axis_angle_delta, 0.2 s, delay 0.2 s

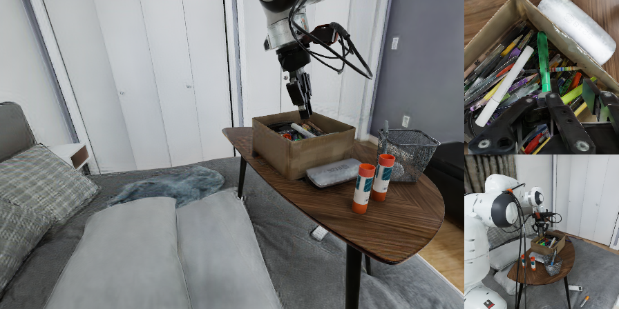R 556 108 158, -19 -19 -96, -71 70 0, 32. Camera 34 463 335, 87 -25 -42, -31 -95 -6

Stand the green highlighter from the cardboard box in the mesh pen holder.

position: 4.0 1.2 -2.6; rotation: -0.53 0.54 0.65 5.2; gripper: 3.2
